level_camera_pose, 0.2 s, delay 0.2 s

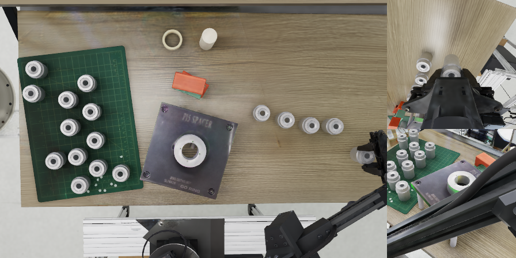R 369 763 -90, -21 97 -8, 27 -2 -96, 29. Camera 866, 5 100 -5, 100 -5 0
R592691228479597492527498404029

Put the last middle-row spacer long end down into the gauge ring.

R578682243481598496524501403000
